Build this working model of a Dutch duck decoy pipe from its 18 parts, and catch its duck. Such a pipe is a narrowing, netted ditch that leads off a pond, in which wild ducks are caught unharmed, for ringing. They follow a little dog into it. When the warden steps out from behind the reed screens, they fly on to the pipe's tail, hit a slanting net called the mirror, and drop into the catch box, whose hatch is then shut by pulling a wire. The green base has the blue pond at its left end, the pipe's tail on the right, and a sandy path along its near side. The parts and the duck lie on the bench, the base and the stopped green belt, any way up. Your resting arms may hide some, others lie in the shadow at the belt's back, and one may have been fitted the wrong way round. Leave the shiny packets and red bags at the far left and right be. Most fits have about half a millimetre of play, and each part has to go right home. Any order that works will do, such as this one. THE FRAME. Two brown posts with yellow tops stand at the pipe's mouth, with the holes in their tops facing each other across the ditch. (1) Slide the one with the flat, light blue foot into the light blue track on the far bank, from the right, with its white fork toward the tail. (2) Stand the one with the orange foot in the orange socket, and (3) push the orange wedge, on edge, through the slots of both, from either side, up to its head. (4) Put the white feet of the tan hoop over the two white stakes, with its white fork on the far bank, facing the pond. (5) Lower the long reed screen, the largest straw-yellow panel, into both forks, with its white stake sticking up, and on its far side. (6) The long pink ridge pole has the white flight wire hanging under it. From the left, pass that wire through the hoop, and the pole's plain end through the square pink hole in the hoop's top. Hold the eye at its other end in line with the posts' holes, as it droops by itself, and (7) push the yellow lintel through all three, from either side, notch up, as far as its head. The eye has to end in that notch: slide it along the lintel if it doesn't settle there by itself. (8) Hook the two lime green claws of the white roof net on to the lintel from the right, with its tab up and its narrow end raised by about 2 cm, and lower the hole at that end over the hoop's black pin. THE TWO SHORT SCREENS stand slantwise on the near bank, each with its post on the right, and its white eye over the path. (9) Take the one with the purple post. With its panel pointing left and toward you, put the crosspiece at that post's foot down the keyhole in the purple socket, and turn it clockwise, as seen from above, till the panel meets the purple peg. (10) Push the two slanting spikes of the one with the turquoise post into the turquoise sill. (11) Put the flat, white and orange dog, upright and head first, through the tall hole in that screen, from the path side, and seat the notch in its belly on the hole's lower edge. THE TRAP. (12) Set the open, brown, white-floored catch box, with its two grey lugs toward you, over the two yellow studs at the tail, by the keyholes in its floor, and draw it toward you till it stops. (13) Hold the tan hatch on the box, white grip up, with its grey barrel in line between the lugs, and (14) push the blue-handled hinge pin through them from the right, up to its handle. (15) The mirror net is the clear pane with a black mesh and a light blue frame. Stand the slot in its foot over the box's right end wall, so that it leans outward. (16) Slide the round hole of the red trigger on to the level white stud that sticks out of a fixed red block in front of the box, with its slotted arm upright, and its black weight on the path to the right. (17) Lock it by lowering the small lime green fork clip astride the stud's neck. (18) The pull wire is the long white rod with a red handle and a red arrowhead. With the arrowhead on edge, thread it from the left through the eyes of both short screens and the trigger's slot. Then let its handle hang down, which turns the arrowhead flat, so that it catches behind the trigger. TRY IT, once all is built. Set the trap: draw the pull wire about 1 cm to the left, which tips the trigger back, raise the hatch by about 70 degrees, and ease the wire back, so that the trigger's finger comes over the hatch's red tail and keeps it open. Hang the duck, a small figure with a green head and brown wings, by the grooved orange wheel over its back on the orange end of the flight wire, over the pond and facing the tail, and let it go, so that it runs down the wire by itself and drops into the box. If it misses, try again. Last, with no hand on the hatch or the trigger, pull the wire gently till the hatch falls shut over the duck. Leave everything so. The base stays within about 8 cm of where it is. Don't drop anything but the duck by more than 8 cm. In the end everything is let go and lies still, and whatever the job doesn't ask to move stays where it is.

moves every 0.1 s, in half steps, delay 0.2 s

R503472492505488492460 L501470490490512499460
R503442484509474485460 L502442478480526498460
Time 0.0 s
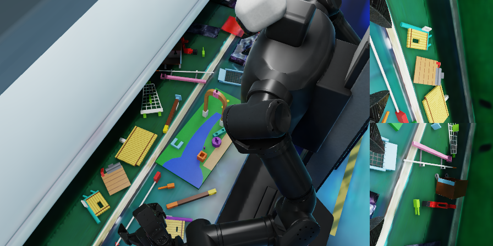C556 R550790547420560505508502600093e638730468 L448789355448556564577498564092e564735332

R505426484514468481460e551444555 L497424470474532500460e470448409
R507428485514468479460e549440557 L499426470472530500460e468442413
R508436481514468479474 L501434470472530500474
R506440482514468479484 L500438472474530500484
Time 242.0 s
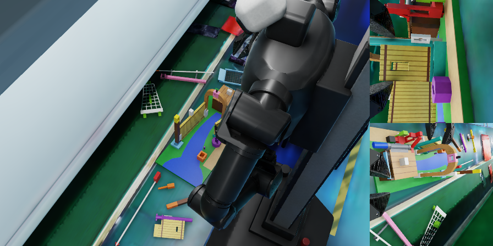C556 R543773515442558443430500571022e614664540 L526794450445526580418500443068e512742339

L502504500
L502504500
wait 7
L500502500500502500514
L500500500500500500509
L500500500500500500506
hold
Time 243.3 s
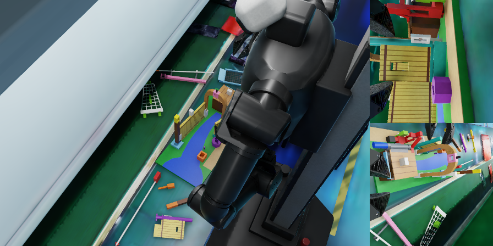C556 R543773515442558443430500571022e614664540 L526794450446525580417500444072e512742339

hold
hold
L507496487
L514492477
L518494474e490496499
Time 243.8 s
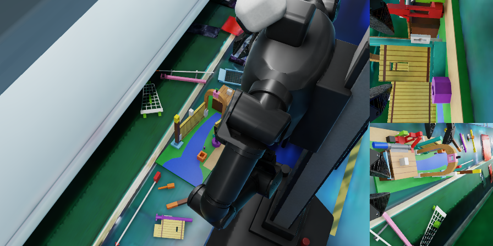C556 R543773515442558443430500571022e614664540 L526794450446525580417500444076e512741339

L512496483e485498509
L509494491
L509492491
L509494487
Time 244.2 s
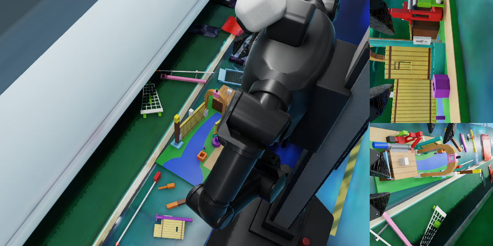C556 R543773515442558443430500571022e614664540 L528793446445525580417500444076e511741339

L507498487
L507498489e485500511
L505496488e483500515
L509494493
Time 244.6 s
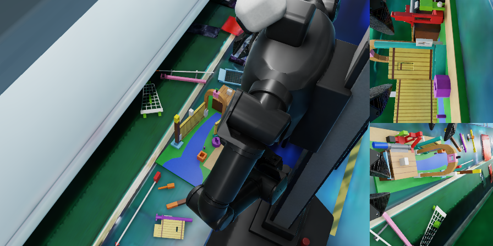C556 R543773515442558443430500571022e614664540 L530793443445525580417500444076e511741338

L507496495
L502496496
hold
Le493500505
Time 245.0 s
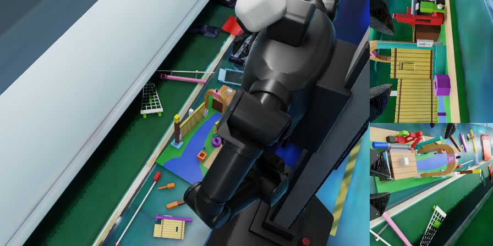C556 R543773515442558443430500571022e614664540 L531792442446525580417500444076e509740340

Le493500507
hold
hold
hold
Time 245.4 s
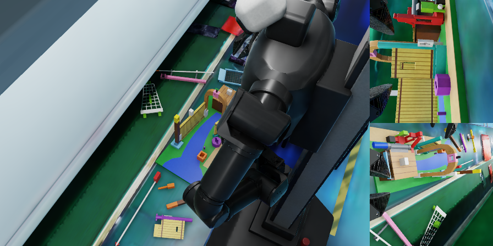C556 R543773515442558443430500571022e614664540 L531792442446525580417500444076e508740340

R523516508507498493518 L479484484503498490460
R547532516513498485518 L460468470504498482460
R559540519516498483514 L449462459504498480461
R541528510509498489506 L464472471503498486480
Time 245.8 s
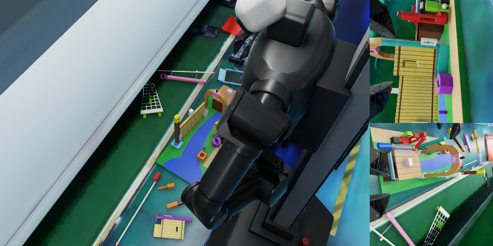C556 R546775517444562445430500571031e614663540 L529790440446527580418505443059e506738338

R543528510511498487500 L467474467501498486492
R553536517515498485500 L461470458504498480500
R563540518516498483500 L454466448504496476500
R541526510509498489500 L469480465501496484500
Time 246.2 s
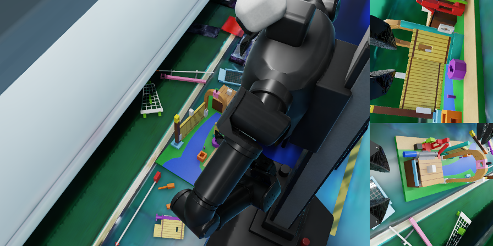C556 R555782520451572450429500570040e613660539 L521783434449531580420517443031e500730329

R539526509509498489500 L473482465499496486500
R551534515515498485500 L471478459502496480500
R563540518516498481500 L465474447502494476500
R539524507509498489500 L477484464501494484500
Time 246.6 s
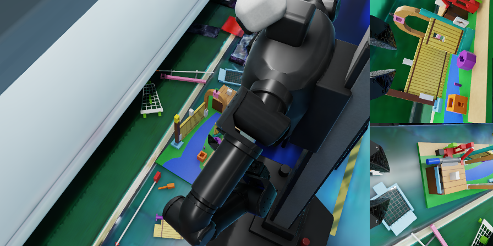C556 R565789524459580457428500569040e613658539 L515778426452537580424529441031e497720321

R539526509509498489500 L477486466499494486500
R551534515513498485500 L475484462500494480500
R561540515516498481500 L470480451500492476500
R540524505509498489500 L481488466501494486500
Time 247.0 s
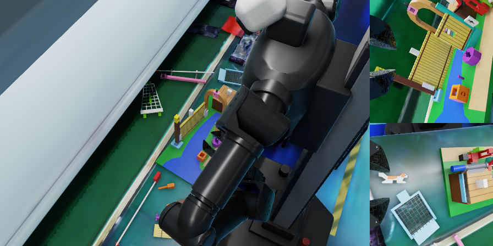C556 R575795527468588465427501568040e612657539 L510775418455542579431540439031e496709313

R512506497 L475486460500492482500
L471484447501490470500
L472484455500490478500
L474486458500488478500
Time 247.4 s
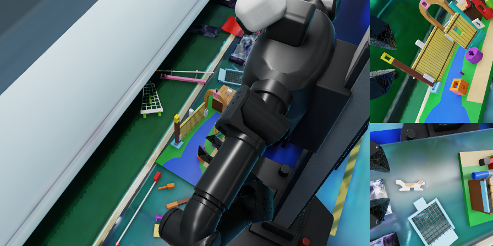C556 R581799529474592470426502568040e611657539 L506772411459548577442551437031e498696306

L472486451503488470500
L465484443501484466500
L461482446501484466500
L464482453501484468500e528390504
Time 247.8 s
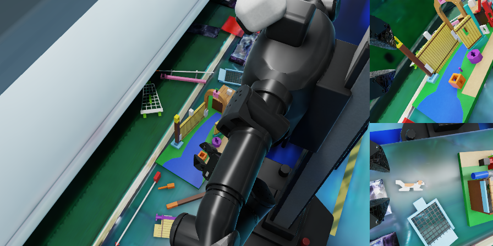C556 R581799529474592469426502568040e611657539 L501770401464556575459563434031e505676299

L464484455501484468500e517404516
L471490461503486466500
L467490465503486470500
L469492469501486470500
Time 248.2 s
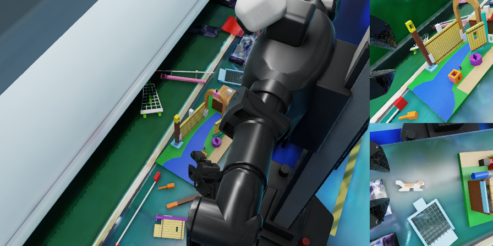C556 R581799529474592469426502568040e611657539 L495768391471563572487572431031e512655299

L469494467501484468500
L466496471503484470500
L466500471503484470500
L470500475503484468500
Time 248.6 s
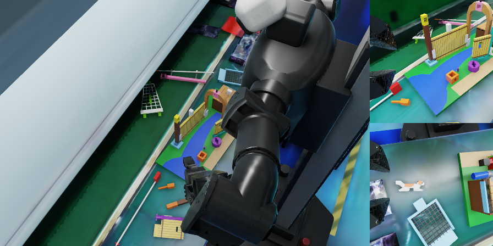C556 R581799529474592469426502568040e611657539 L491767385480568570514573433031e515645302

L470502475503484468500
L472504477501484470500
L474506480501484468500
L477506484503484466500
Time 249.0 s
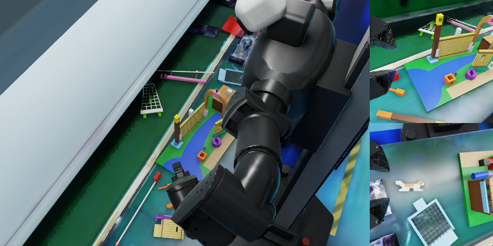C556 R581799529474592469426502568040e611657539 L486767380488570570540568438031e514644303

L475508484505482468500
L477508486505482468500
L481510486503482466500e468520503
L481510488503482466500e467522505
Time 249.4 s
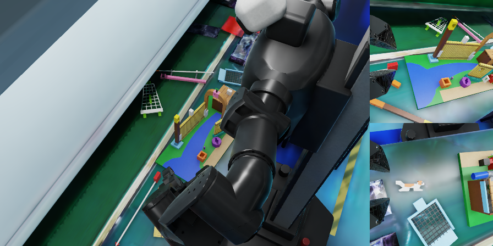C556 R581799529474592469426502568040e611657539 L482767378497570571563557447031e510647303

L483510488503484466500
L483510490505482468500
L483510492505482468500
L488510495505482466500
